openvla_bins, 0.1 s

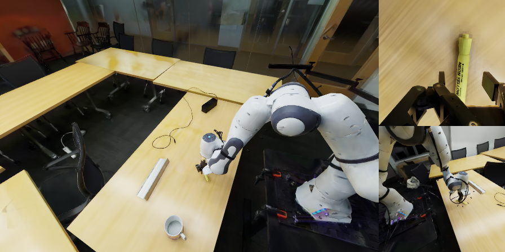R 108 303 1024, 2 71 70, -94 24 -22, 54. Camera 978, -1 -71 -70

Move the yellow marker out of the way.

128 130 130 128 128 128 158
